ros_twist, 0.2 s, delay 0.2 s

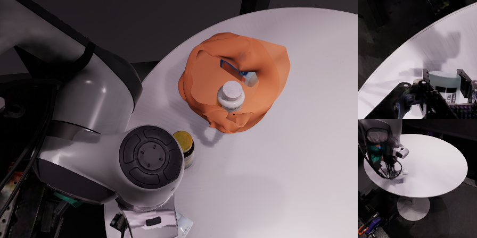R 404 26 57, -15 7 -99, 37 93 1, 43. Camera 505 -135 801, -5 41 -91, 99 13 0

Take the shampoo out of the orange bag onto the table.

twist: {linear: {x: -0.003, y: -0.003, z: -0.042}, angular: {x: -0.01, y: -0.02, z: 0.00}}
gripper: {position: 0.003}
